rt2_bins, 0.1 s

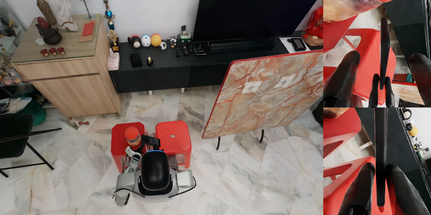R 289 5 106, 94 25 -24, 33 -42 85, 10. L 281 99 155, 86 -22 -46, 34 -43 84, 56. Camera -129 -22 1289, 54 -3 -84, -5 -100 0

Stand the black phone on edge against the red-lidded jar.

0 128 128 128 128 128 128 255 130 127 127 128 127 128 86
